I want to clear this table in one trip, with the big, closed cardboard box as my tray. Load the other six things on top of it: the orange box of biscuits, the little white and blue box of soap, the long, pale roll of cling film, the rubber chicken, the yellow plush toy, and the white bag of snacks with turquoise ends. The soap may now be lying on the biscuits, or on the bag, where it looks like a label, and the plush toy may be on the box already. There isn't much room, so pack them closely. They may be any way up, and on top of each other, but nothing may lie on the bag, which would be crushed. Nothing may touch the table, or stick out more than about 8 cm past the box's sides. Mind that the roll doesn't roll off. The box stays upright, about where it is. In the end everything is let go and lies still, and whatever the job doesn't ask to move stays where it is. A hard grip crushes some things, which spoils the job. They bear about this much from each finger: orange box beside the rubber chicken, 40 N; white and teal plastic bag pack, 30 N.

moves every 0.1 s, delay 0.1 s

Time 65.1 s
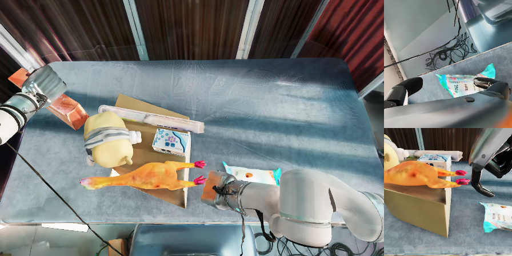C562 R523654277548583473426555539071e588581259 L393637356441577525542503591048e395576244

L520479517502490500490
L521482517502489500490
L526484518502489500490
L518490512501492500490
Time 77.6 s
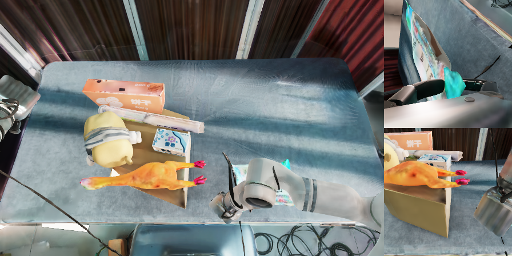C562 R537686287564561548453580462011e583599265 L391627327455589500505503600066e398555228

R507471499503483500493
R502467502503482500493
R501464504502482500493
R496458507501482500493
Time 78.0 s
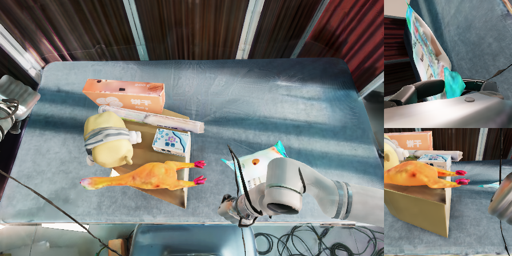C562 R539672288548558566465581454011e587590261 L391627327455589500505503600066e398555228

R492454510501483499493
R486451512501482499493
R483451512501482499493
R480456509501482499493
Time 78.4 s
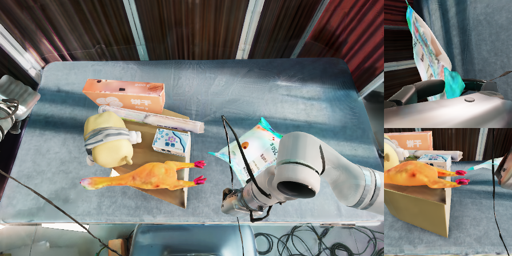C562 R534652293529556578480583447010e585582261 L391627327455589500505503600066e398555228

R478461506500481499493
R477468503499481500493
R477473501499482500493
R476480499499482500493
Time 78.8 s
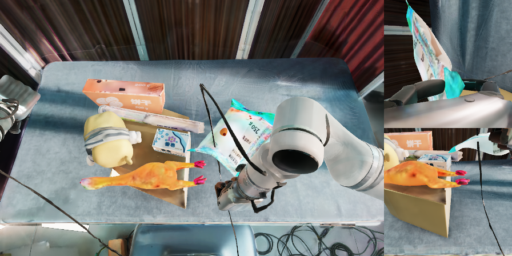C562 R525638295506556583497583444010e577577264 L391627327455589500505503600066e398555228

R475483498498481501493
R475486499498481501493
R475488499498482500493
R474491502498482499493
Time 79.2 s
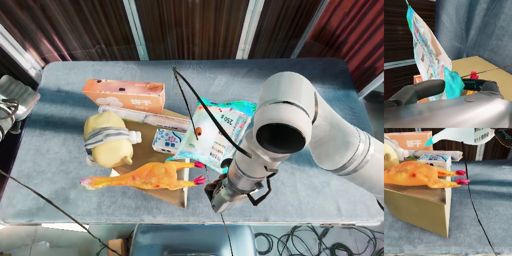C562 R515632295482558580513582444010e568575266 L391627327455589500505503600066e398555228

R474494505498483499493
R473501510499484498493
R474505513499487497493e462495501
R481505510499491497494e469494498
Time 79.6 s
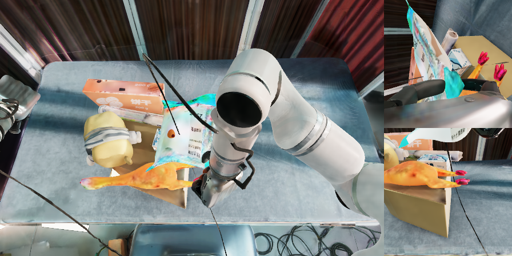C562 R504631299465560572529580447010e555575268 L391627327455589500505503600066e398555228

R485506509500495498494
R487508508500497498494
R490508506500498498494
R492507504
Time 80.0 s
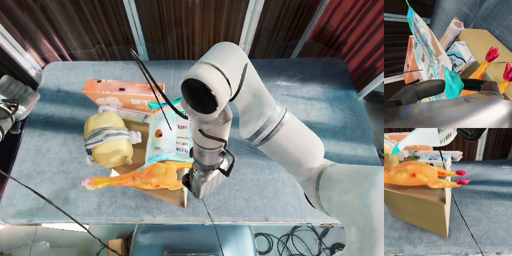C562 R499633302462561570534579449010e546574268 L391627327455589500505503600066e398555228

R493506504500499500494
R493506503
R493506503
R493506503500499500494
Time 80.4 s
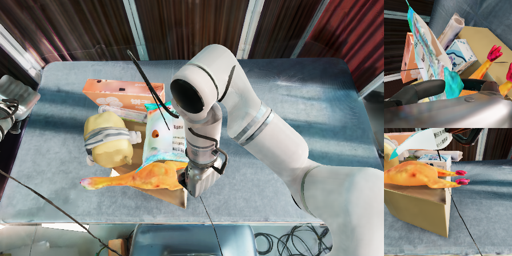C562 R497636304462561569535579449010e542576268 L391627327455589500505503600066e398555228

R495503503
R496503502
R496504501
R497503501
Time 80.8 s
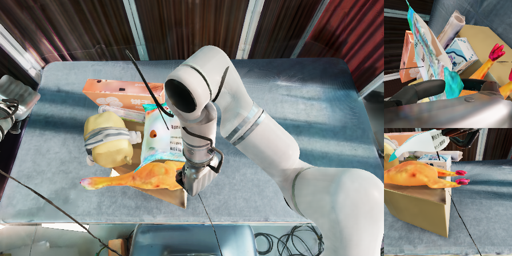C562 R495637304462562569536579449010e540576267 L391627327455589500505503600066e398555228

R498501501
hold
hold
hold
hold
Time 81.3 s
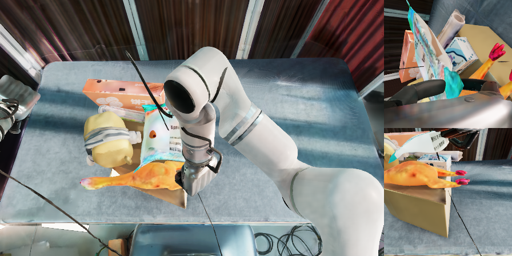C562 R495637304462561569535579450010e540577268 L391627327455589500505503600066e398555228

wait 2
R499505500500501502494
R499508500500501503494
R500508500500501503494
R499506501500502503494
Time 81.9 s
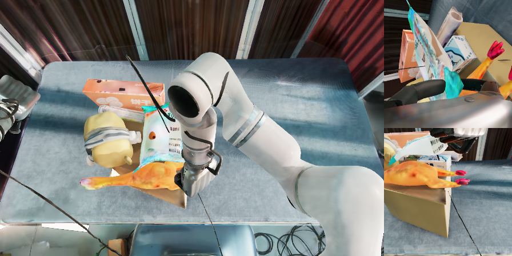C562 R495640304461560569533580449010e543578269 L391627327455589500505503600066e398555228

R499505500500501503494
R500505500500501503494
R500505500
R500504501500501502494
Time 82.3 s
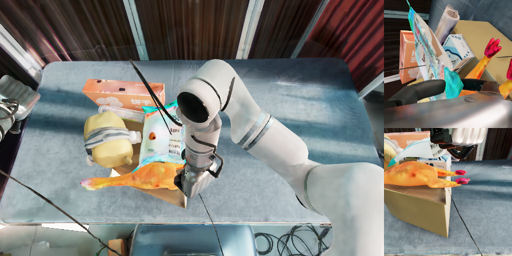C562 R494642304459559570529581449010e546580270 L391627327455589500505503600066e398555228

R500503500
R501502500
hold
hold
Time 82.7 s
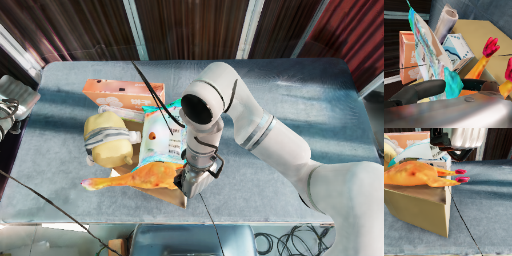C562 R494643305459558570528581449010e547581270 L391627327455589500505503600066e398555228

hold
R501500499500500500540
R501500499500500500540
R501500500500500500540
R500500500500500500530
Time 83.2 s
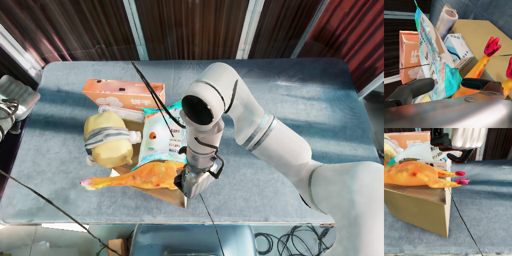C562 R494643304459558570528581449047e548581270 L391627327455589500505503600066e398555228

R500500500500500500519
R500500500500500500508
R500500500500500500505
hold
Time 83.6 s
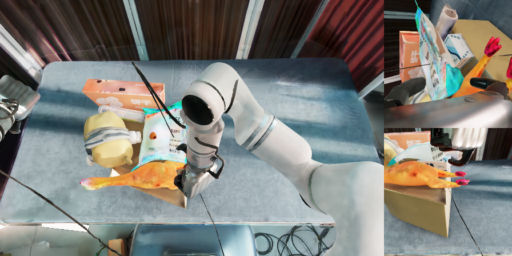C562 R494643304459558570528581449063e550580270 L391627327455589500505503600066e398555228

hold
R509498488
R518495476
R521494472
R524493478
R528491483
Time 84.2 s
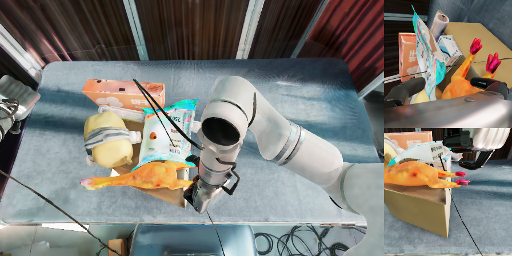C562 R503641294459558570528581449063e561579269 L391627327455589500505503600066e398555228

R531490485
R520494490
R521494494
R524493494
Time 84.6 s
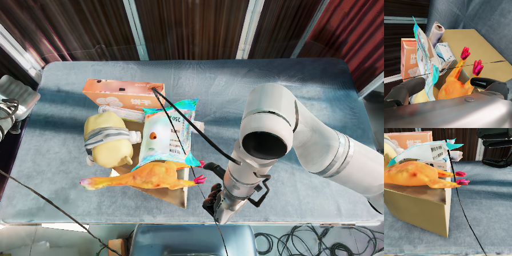C562 R512637290459558570527581449063e571577266 L391627327455589500505503600066e398555228

R523494495
R518495496
R516495496
R514496497
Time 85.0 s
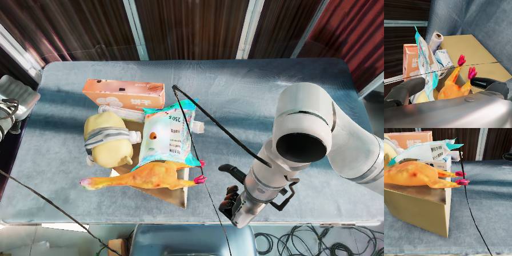C562 R521635288459558570527581449063e578576263 L391627327455589500505503600066e398555228

R511496498
R509497498
R508498498
R507498499
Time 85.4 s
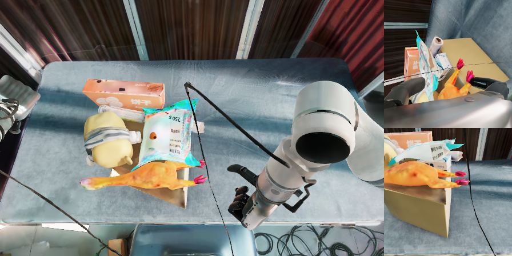C562 R525634288459558570527581449063e581575261 L391627327455589500505503600066e398555228

R507498499e505492493
R505499499e504491494
R504499499
R504499499
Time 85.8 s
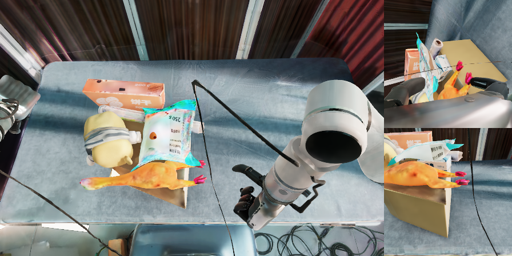C562 R527633287459558570527581449063e583573259 L391627327455589500505503600067e398555228

R503500499
hold
hold
hold
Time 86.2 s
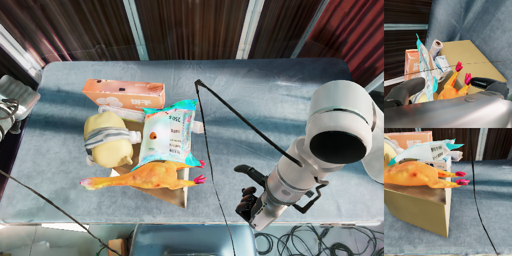C562 R527633287459558570527581449063e584573258 L391627327455589500505503600067e398555228

hold
L504503495499504500460
L507505490498509501460
L512507484496514502472
L514507482495517503488
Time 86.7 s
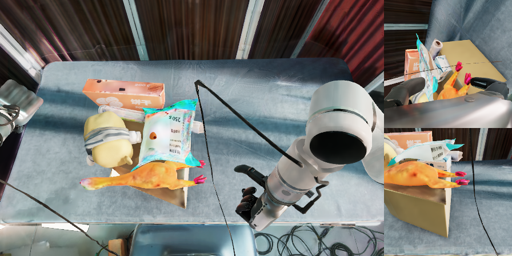C562 R527633287459558570528581449063e584573258 L394629324453588502517506598022e398553224

L515509480494518503500
L514509479494518504500
L515509479495518504500
L514509479495518504500
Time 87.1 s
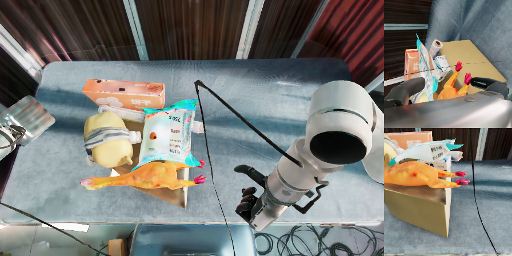C562 R527633287459558570528581449063e584573258 L400632315450586508541515590016e399550217

L515508479495518504500
L515509478495518504500
L514510477495518505500
L514510477496518505500
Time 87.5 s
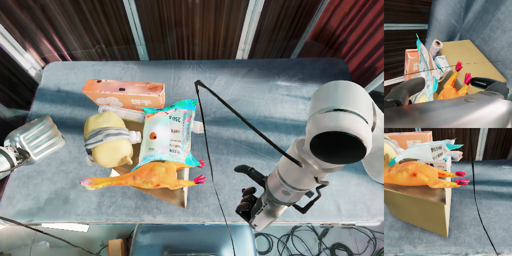C562 R527633287459558570528581449063e584573258 L406635307447583516562525575016e400548212

L514510477496518504500
L515509477496517503500
L515509477497517504500
L515510477497517504500
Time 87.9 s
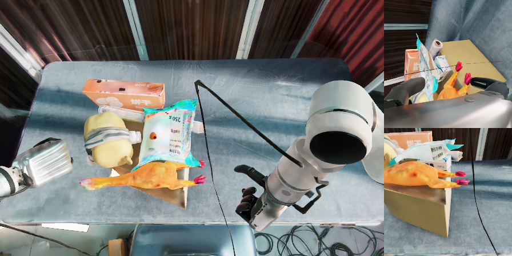C562 R527633287459558570528581449063e584573258 L411639297447581526577533555016e401547210

L515510477496517504500
L515510477497517505500
L515512477498518505500
L515512478498518505500
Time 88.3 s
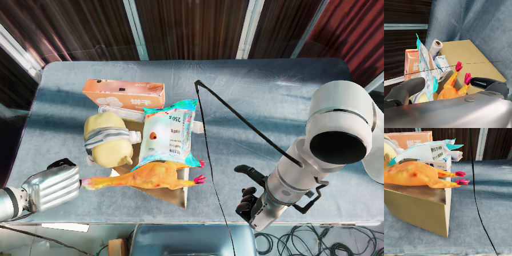C562 R527633287459558570528581449063e584573258 L417644288449578537585540533016e401547208

L515511480498519505500
L515511482499519505500
L514511485500519505500
L514512487500519504500
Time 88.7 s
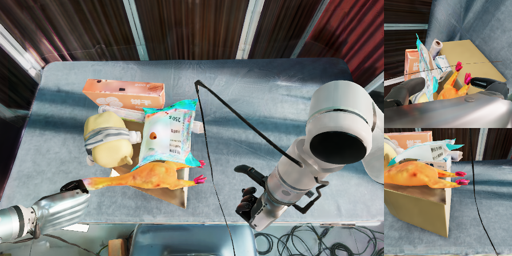C562 R527633287459558570528581449063e584573258 L422648281455574549588548508016e400548209

L513511490500519504500
L512511493501518504500
L512510497502518504500
L512511499502518504500
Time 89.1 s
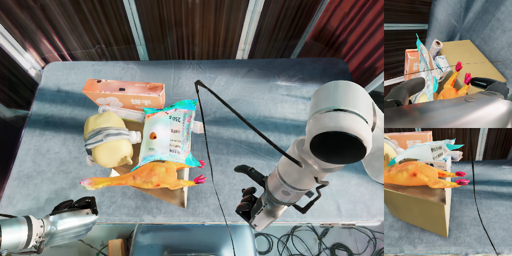C562 R527633287459558570528581449063e584573258 L427653278465571561584553486016e397551212

L512512502503517503500
L511513503503514502500
L509511503502511502500
L506509504501507501500
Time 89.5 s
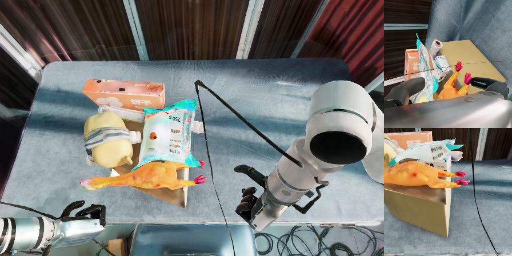C562 R527633287459558570528581449063e584573258 L431657279476568570577557471016e394555217

L504508504501503500500
L503507503500502500500
L503507503500502501500
L503506503501503501500
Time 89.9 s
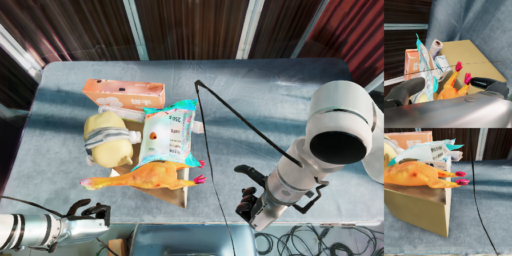C562 R527633287459558570528581449063e584573258 L433660280479567571576557468016e392558220

L502504502
L501504501
L500504502
L500503501
